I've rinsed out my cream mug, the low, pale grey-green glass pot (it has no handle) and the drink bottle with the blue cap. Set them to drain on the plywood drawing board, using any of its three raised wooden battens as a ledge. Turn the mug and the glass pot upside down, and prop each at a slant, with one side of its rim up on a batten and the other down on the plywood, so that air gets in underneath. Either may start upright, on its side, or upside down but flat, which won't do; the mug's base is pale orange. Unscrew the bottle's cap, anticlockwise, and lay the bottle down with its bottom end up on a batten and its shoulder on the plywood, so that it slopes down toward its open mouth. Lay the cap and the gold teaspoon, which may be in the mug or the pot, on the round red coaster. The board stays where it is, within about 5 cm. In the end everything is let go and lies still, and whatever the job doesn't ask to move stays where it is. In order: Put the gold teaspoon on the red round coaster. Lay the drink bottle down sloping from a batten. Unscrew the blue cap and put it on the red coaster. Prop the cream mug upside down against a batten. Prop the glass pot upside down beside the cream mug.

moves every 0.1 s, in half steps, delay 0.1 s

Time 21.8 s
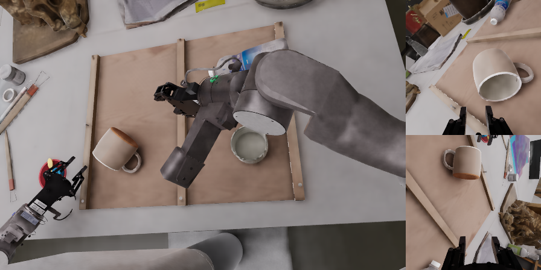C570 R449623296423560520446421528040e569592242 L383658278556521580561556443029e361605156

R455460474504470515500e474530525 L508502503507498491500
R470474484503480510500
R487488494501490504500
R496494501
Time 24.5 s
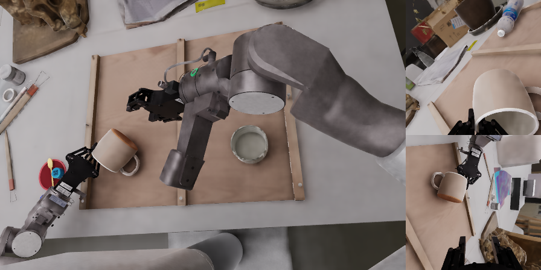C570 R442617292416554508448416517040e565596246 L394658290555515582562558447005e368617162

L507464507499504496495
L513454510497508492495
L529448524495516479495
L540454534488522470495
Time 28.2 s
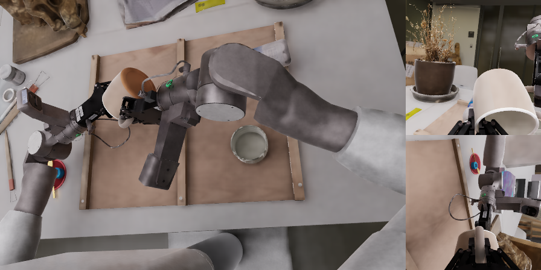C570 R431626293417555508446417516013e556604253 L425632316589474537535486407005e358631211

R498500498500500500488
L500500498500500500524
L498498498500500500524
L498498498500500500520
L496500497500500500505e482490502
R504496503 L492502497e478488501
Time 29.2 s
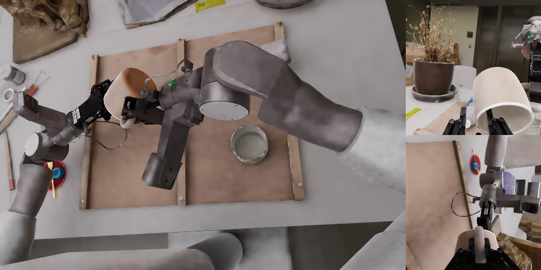C570 R432625293417555507446417517013e557603252 L422632314589473536534487407028e354629211

R538492517507508479490 L446512481e462476485
R536502515512510467490 L455508486e461474491
R536516515514514457490 L472508486
R529534508514514453490 L487504490
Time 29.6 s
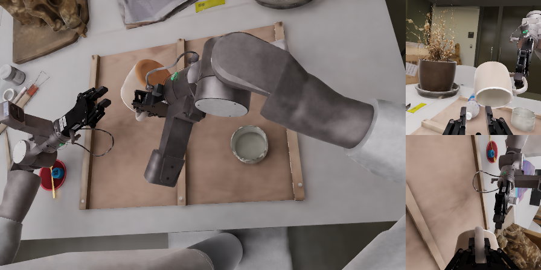C570 R441626296430570516432429518013e558599254 L412634311589473537535487407028e349626208

R526546505517514452490 L494502497
R528566504517514452490 Le483488504
R526580501515514452490e454470560 Le481484506
R522592499510512457490e457446567 L500504498
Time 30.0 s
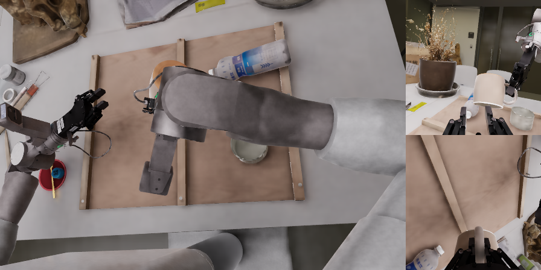C570 R447638298461587531414454521013e551598263 L411634310589473537535487407028e347624208

R525592507512508459490
R519578511510506473490
R509566505506504485490e470482526
R506546503501502492490e483476520 Le481484508
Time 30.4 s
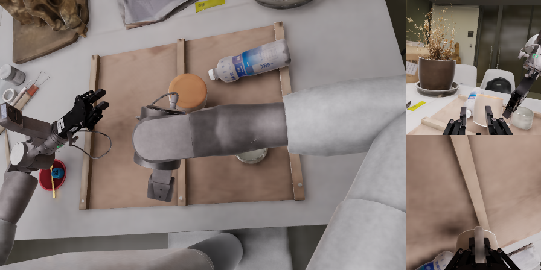C570 R451655298483591538407473524013e543592273 L411634310589474537535487407028e345623209

R507526505 Le479482509
R503508508
R503502506
R501500504
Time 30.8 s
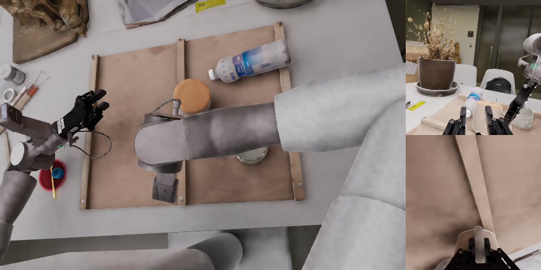C570 R451660298486591538406475524013e541589275 L411634310589474537535487407028e343622209

R501500504
R501500504
R501500504
R501500504
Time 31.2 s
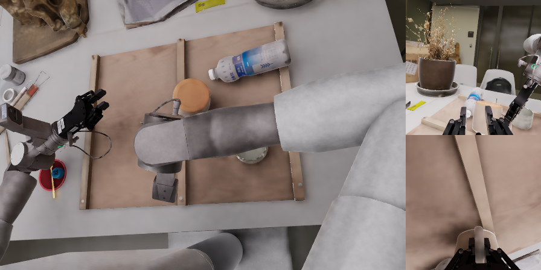C570 R451660298486591538406475524013e541589275 L411634310589474537535487407028e343621210

hold
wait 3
R502504502
R502508502
R504512503502500500490
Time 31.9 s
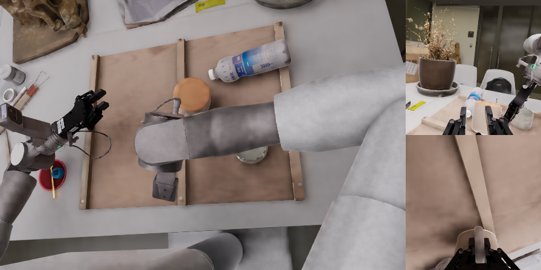C570 R451661299486591539406475525013e541589275 L411634310589474537535487407028e343621210

R504514501e496468514
R504514499e492460517
R503506504
R500500500
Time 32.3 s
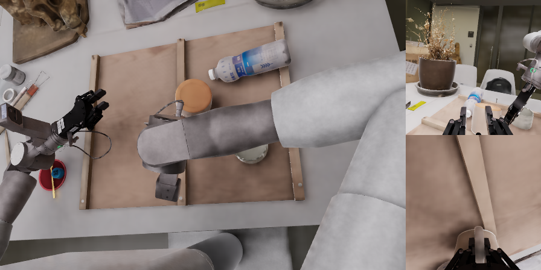C570 R452663299486591539406475524013e540585277 L411634310589474537535487407028e343621210

R500500500
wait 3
R500500500500500500522
R500498500500500500522
R502498498500500500518
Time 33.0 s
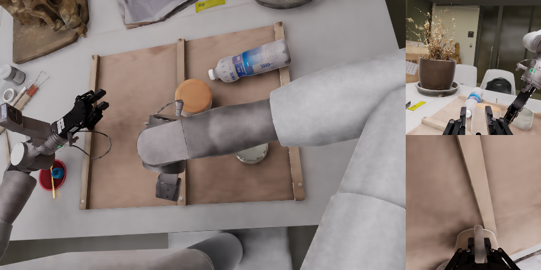C570 R452663299486591540406475524022e540584277 L411634310589474537535487407028e343621210

R503498496500500500505e492468513
R503492494e492458515
R505482495
R513468482496498497500
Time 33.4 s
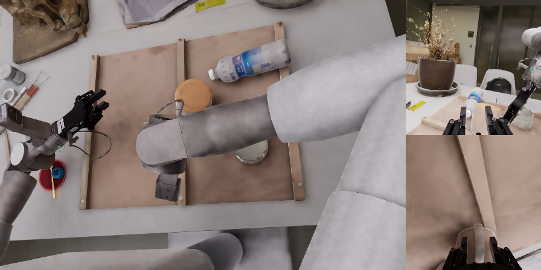C570 R452662299486591540406474524033e540579278 L411634310589474537535487407028e343621210

R522456471492496497500
R551456468481490491495e542438485
R577466464470486486495e556428473
R600478473464482481500
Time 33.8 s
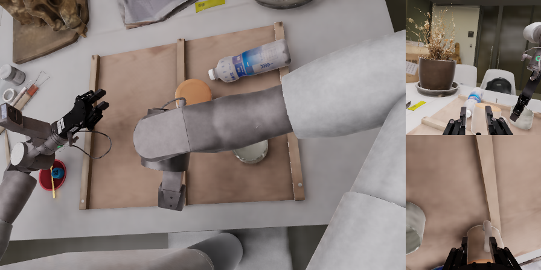C570 R461654291489596525403484520030e546571276 L411634310589474537535487407028e343621210

R609490472459480478500
R585498483468488484500
R555500493479494489500e514464488
R527502494489498494500e503470496
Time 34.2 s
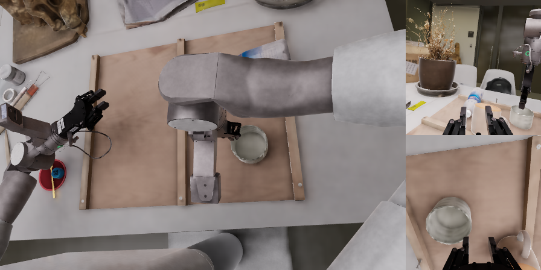C570 R476653286498600502401498511029e554565271 L411634310589474537535487407028e343621210

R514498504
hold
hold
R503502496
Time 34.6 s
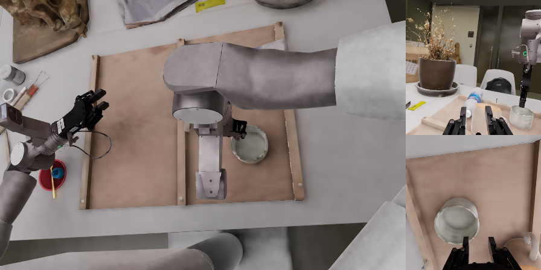C570 R478653286500600500401500511029e554562270 L411634310589474537535487407028e343621210

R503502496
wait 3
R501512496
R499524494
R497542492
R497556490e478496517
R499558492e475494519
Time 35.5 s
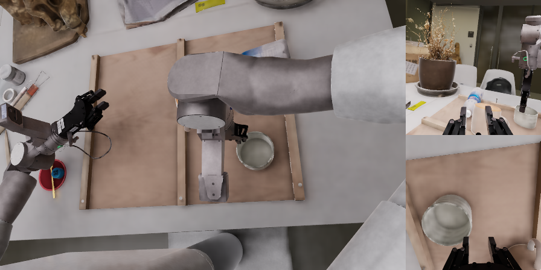C570 R478659284499600499401499511029e553563271 L411634310589474537535487407028e343621210

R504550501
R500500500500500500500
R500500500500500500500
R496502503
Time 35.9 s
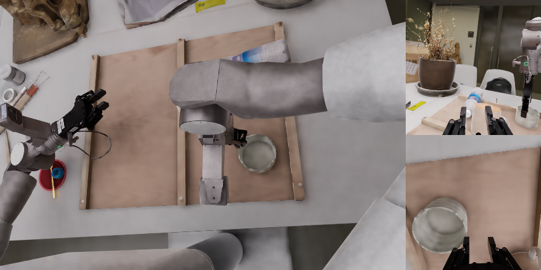C570 R477661283498600499401498511028e551562272 L411634310589474537535487407028e343621210

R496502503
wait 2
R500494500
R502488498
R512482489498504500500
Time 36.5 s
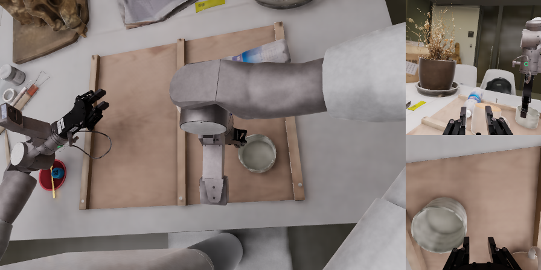C570 R477660283498600499401498510028e552561272 L411634310589474537535487407028e343621210

R519480482498506500500e514468486
R523492481498508500500e510468487
R524506485498508498500
R515522490498506498500
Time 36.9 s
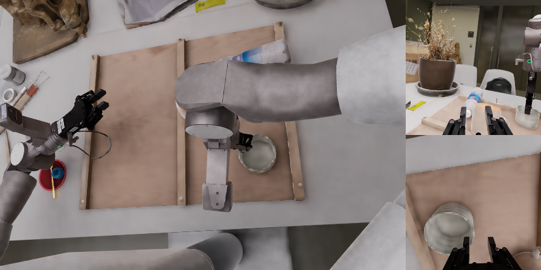C570 R481659280498600497401499515028e553558270 L411634310589474537535487407028e343621210

R505534495
R502540498
R502540498
R500530498
